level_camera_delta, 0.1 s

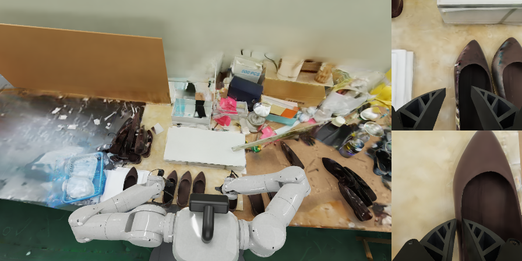R 201 1297 355, 5 98 20, 98 -1 -17, 9. L -188 1229 401, 4 92 39, 99 0 -10, 43. Camera 1347, 1 84 53, 100 -1 0

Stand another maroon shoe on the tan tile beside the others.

R475493504502498500491 L500500500500500500501
